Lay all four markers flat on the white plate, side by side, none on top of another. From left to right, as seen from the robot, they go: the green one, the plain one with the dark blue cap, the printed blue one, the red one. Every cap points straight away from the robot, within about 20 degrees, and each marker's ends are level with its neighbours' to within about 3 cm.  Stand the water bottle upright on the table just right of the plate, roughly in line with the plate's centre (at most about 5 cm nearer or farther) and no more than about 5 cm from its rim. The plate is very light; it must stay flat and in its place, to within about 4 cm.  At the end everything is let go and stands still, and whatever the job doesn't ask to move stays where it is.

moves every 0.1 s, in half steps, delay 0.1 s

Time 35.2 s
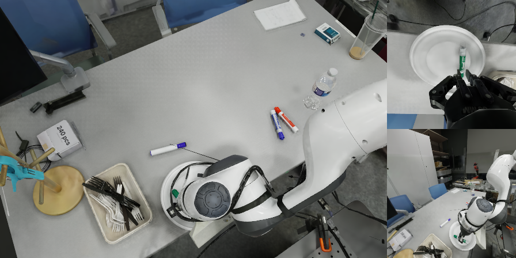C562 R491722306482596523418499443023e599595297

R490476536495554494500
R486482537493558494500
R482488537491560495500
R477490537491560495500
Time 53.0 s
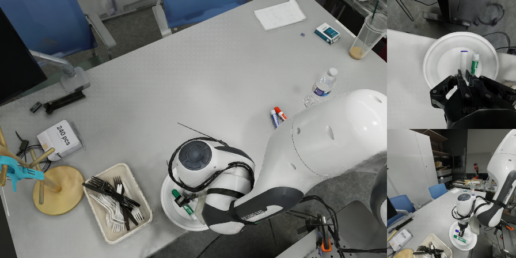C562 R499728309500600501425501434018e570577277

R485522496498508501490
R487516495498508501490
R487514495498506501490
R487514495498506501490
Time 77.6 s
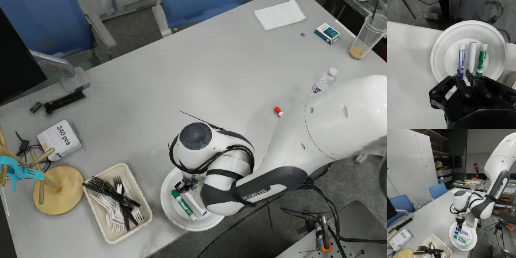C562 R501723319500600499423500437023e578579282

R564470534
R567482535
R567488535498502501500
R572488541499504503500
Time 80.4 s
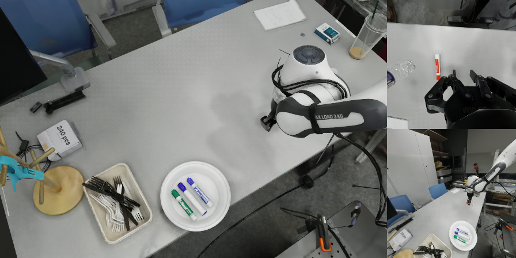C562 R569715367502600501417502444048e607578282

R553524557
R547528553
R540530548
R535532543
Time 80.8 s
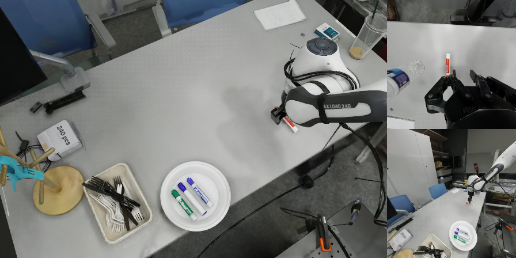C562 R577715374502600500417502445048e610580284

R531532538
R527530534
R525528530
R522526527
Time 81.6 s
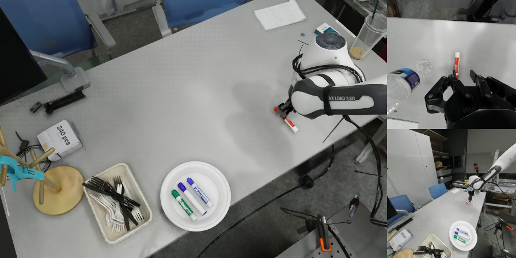C562 R583717379501600500417501445048e613584287

R513524518
R509522515
R509522514
R508522512
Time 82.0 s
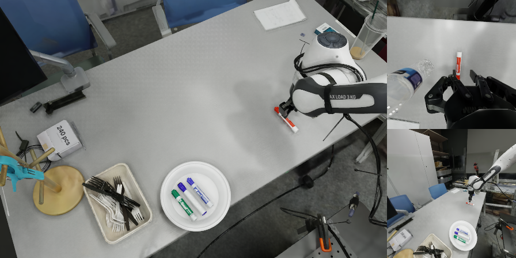C562 R583718380501600500417501445048e613585287

R508522512
R507520510
R504516509
R501508506
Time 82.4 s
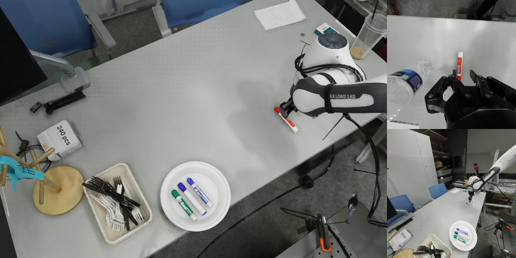C562 R584720381500600499416499445048e614587288

R500502504
R499496503
R501494502
R500496500
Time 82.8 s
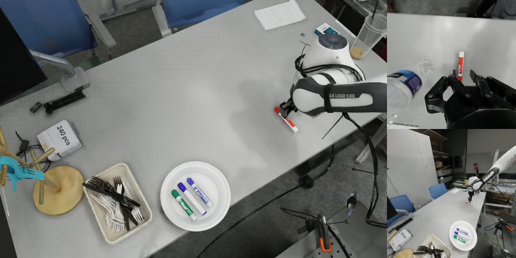C562 R584721382499600499416499446048e614588289

R499496498
R499496498
R499496498
R501496497
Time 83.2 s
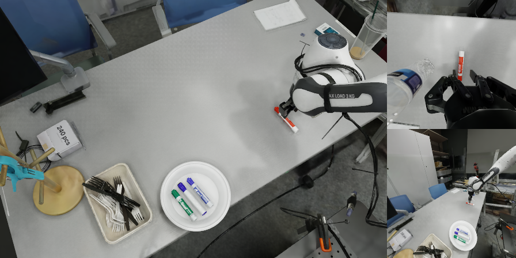C562 R584721382500600500417499445048e614588289

R501496497
R501496497
R503514497500504500500
R503530497
R503540497
R499548498
R496548500
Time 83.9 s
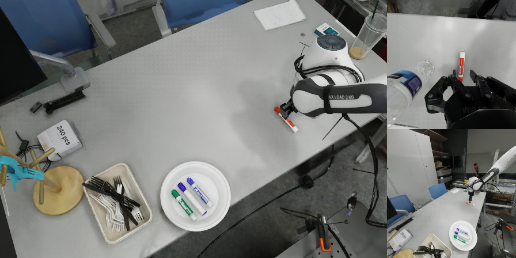C562 R585723381501600499417500444048e614589290

R495546503503506501500
R494540507503506501500
R494536507503506501500
R493534510503506503500
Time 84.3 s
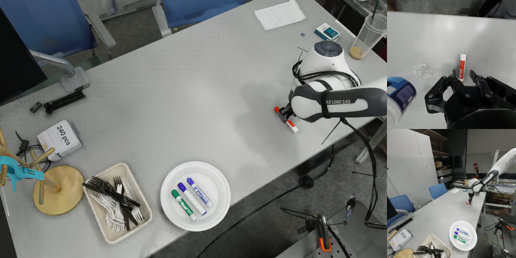C562 R585728380501600499417500445048e614591291

R493534510503506503500
R496530511502506504500
R496524511501506502500
R494520511503506501500
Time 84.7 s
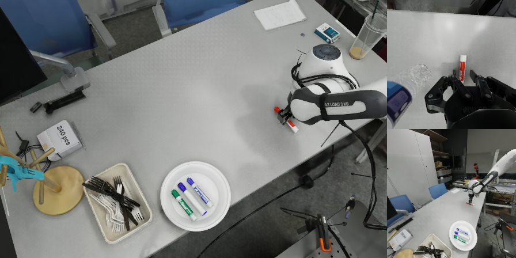C562 R585730380501600499417500445048e614592292

R494516511503506501500
R494516511503506501500
R494516511503506503500
R496514511
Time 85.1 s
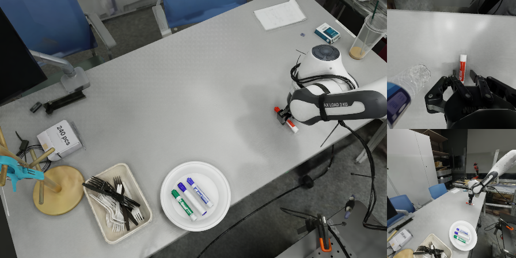C562 R585730380501600499416501446048e614592293

R497512508
R500506504
hold
hold
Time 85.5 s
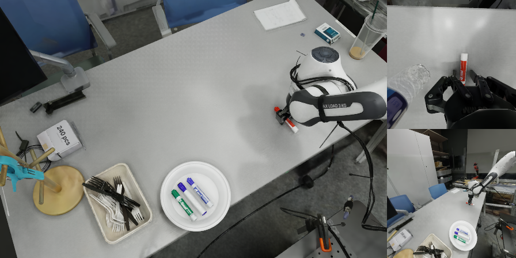C562 R585732381500600500415500447048e614594293

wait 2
R498498496
R498498496
R498498496
R501498497
R501498497
R501498497
R501498497498500501460
R501498497498500501460
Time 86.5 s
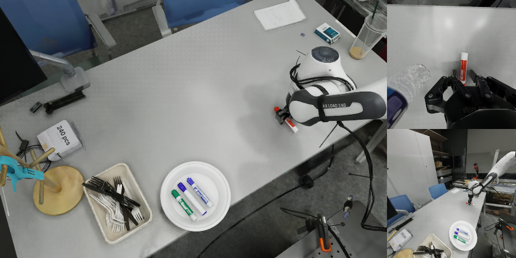C562 R585732382500600500415500447046e614594294

R501498497498500501460
R501498497498500501464
R501498497498500501474
R501498497498500501483
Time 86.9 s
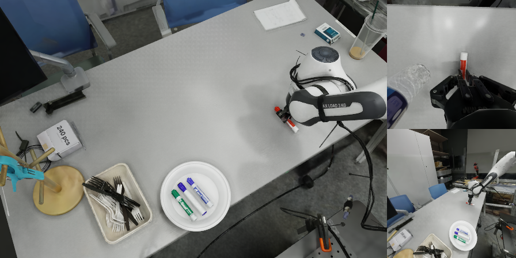C562 R585732382500600500415500447017e614594294

R501498497498500501483
R501498497498500501483
R501498497
R498498496
R498498496
R498498496
R496474495
R493452494
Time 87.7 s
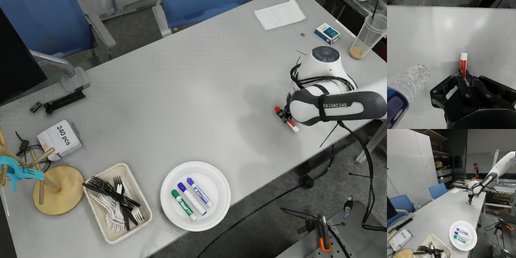C562 R585732381500600500415499448017e614593293

R476440476499498498490
R459436459501496497490
R449442442501494497490
R440454428
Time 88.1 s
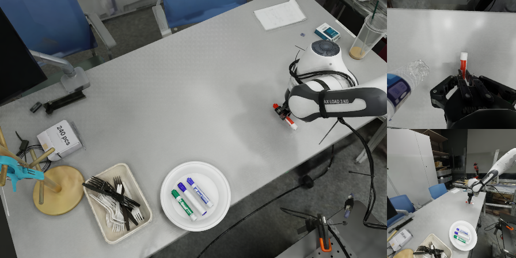C562 R579724379499600500416499446017e613589290

R438464423499498498490
R435470422501498497490
R434476425
R431478428
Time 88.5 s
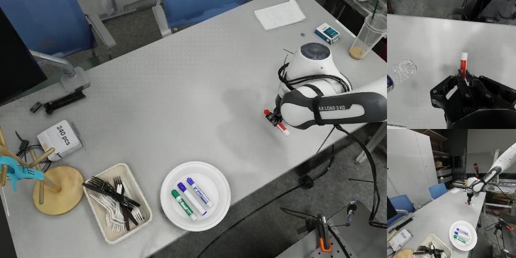C562 R569720369499600498418498443017e609582286

R430480429505500497490
R429482432
R429482432
R428484434506500499490
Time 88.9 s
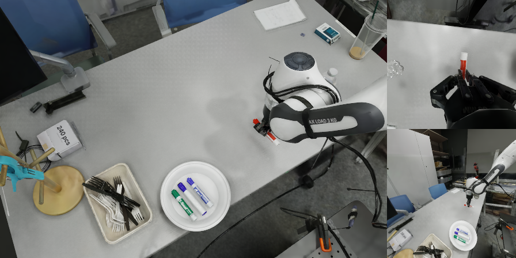C562 R557718359500600497419499441017e604578283

R428486434507500501490
R428486436505500502490
R428488436505502502490
R428490436507502501490
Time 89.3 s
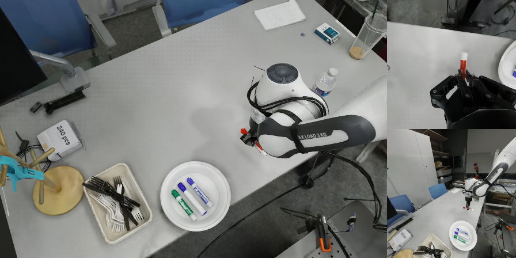C562 R546717349500600497420498439017e600575280

R427490437507502501490
R426492435507500501490
R427492437507500501490
R428494439507500501490
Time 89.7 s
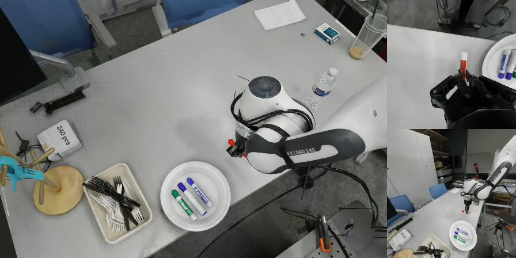C562 R535717339501600497422498438017e595573278

R428496439507500501490
R426500440507500501490
R427502441507500501490
R432502448507500501490
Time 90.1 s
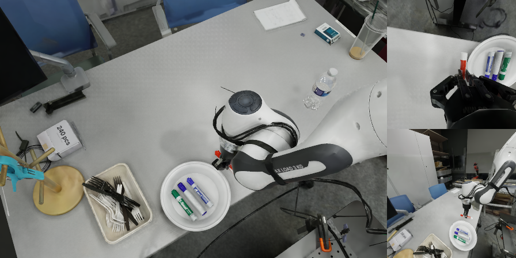C562 R524718329501600496423498437017e590572277

R449502462507500501490
R459506473508502503490
R466510478508502503490
R469514481508502503490
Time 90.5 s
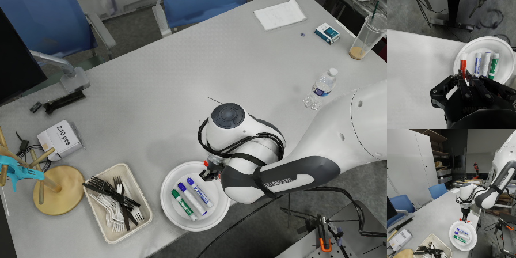C562 R516718322501600497423499436017e586572276

R471516485508502503490
R473518488506502504490
R474518492506502504490
R477518493504502505490
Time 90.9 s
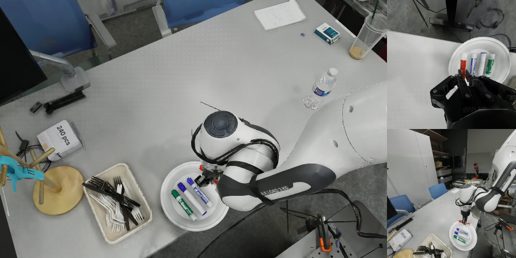C562 R513719319502600498423500436017e584572276

R478518495504502505490
R476518496504502505490
R477518498504502505490
R480516500504502505490
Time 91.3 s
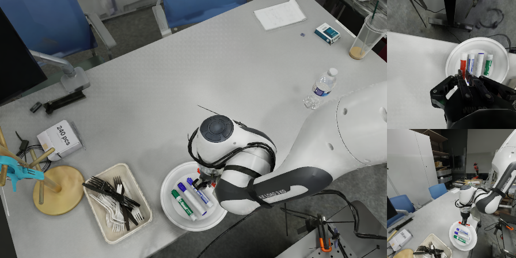C562 R512720317502600498423500436017e582573276

R482514504504502505490
R485512507505502506490
R486510509505502506490
R486510509504502505490
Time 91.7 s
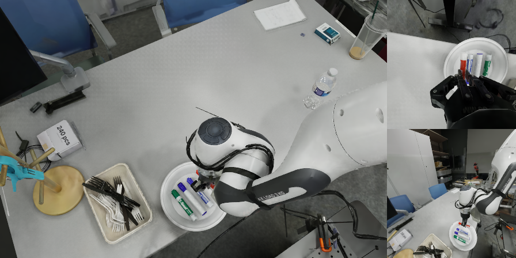C562 R511721317502600498423500436017e582573277

R488510508504502505490
R489510505
R491508504
R495504503
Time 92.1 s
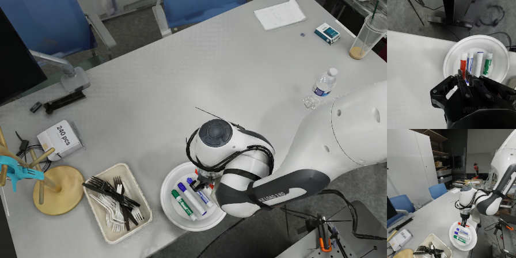C562 R510722317500600499423500437017e581574277

R497500503
R497498503
R499496503
hold
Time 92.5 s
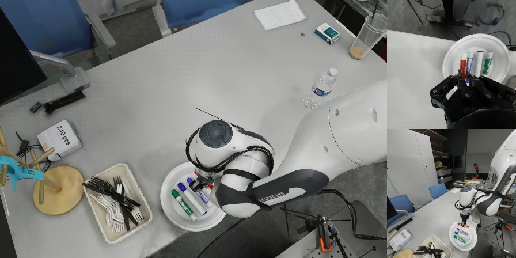C562 R510722317500600500423500437017e581574278

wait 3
R502514499
R503524501
R503532501
R498534501
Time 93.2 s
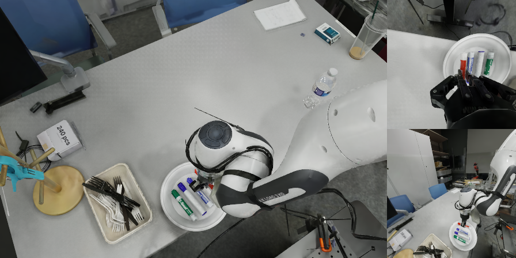C562 R510724318501600500423501436017e581575279

R496532502
R495528503
R495526503
R495524503
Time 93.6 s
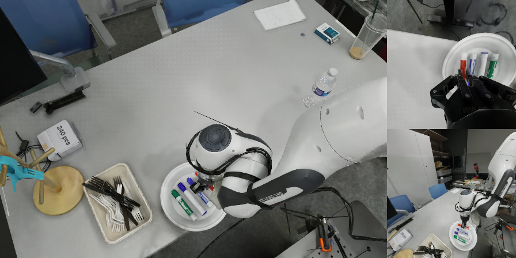C562 R511728317501600500423500436017e579577281

R495522503
R495516503
R495510503
R495506503
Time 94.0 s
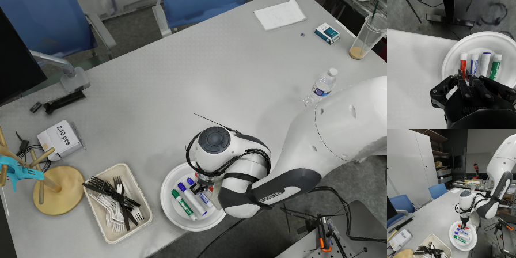C562 R510730317501600499423500437017e579579282

R496504502
hold
hold
hold
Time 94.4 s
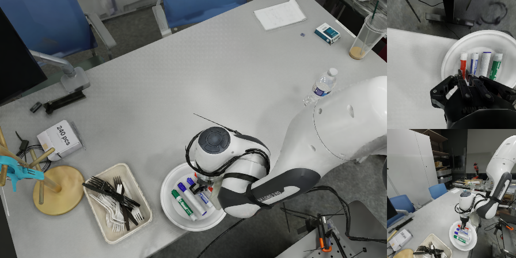C562 R510731318500600500423500437017e579579283

hold
hold
R500500500500500500514
R500500500500500500507
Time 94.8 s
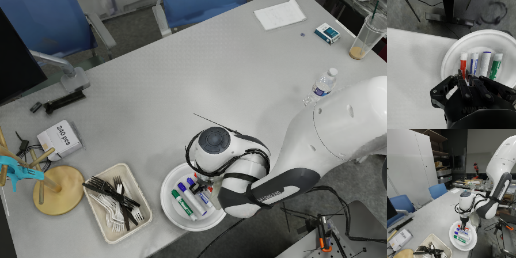C562 R510731318500600500423500437017e578579283

R500500500500500500507
hold
hold
hold
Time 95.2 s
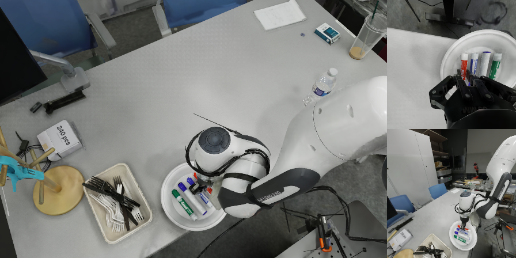C562 R510731318500600500423500437023e579579283

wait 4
R500470500
R501442502
R516398510
R535362519
R576348535499496494500
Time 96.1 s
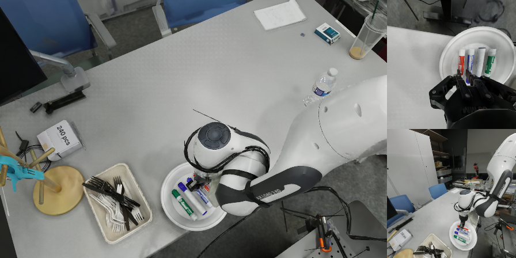C562 R507722320496600499421497438023e582575279

R606352543500494491500
R598398525500494491500
R607418527500494491500
R613428529498494490500
